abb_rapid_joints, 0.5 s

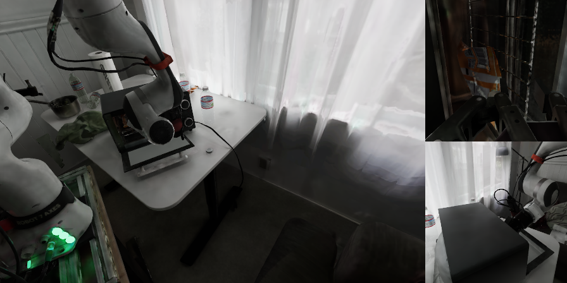R joints -23 19 31 -152 97 128 103, 361 254 99, 11 89 -44, -7 -44 -90, 36. Camera 197 -503 565, 42 65 -63, 81 -59 -7
MoveAbsJ [-22.6,18.8,31.2,-151.9,97.1,128.2,102.7], vmax, fine, tool0;
g_MoveTo 35.6;

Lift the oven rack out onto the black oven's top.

MoveAbsJ [-21.5,21.4,31.8,-150.2,99.7,130.7,100.2], vmax, fine, tool0;
g_MoveTo 0.0;
